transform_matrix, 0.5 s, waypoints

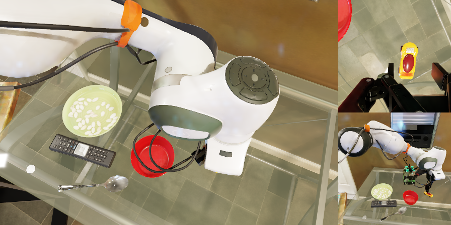R 767 -27 71, 5 3 -100, 87 49 6, 59. Camera 639 -186 633, 3 45 -89, 100 -7 0
matrix: -0.494 0.868 0.046 0.767 0.869 0.493 0.030 -0.027 0.003 0.055 -0.998 0.071; gripper: 0.059

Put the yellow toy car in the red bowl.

matrix: -0.417 0.909 0.011 0.776 0.908 0.418 -0.033 -0.036 -0.035 -0.004 -0.999 0.015; gripper: 0.058
